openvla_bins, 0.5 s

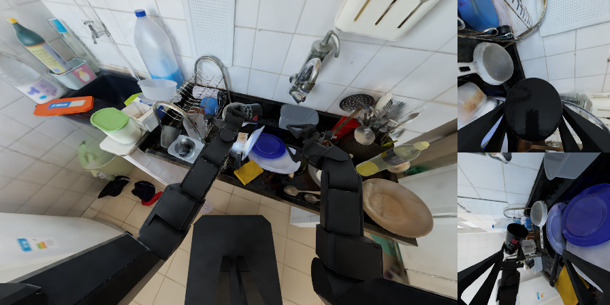R 234 -60 499, -51 -54 67, 26 65 71, 99. L 34 -156 524, 29 -75 60, 25 -55 -80, 67. Base. Camera 570, 0 -50 -86

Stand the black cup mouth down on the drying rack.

211 170 112 95 203 117 255 84 55 93 121 43 182 154 128 128 128
